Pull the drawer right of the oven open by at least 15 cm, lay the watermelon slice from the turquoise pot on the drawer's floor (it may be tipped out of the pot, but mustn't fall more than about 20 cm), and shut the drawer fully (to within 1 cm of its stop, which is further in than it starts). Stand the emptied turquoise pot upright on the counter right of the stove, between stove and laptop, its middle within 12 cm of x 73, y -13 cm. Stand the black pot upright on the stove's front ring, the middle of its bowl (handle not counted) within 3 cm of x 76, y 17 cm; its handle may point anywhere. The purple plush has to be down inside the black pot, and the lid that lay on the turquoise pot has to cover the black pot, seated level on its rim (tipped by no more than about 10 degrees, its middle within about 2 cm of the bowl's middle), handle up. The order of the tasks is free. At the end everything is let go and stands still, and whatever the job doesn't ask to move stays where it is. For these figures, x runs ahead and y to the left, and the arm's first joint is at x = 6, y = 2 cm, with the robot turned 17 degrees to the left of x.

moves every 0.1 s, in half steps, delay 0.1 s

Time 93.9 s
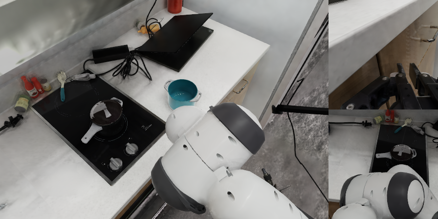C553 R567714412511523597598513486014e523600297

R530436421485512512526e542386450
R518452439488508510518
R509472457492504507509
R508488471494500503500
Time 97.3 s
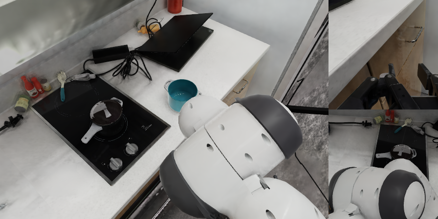C553 R572706401514530594597516480040e528585291

done
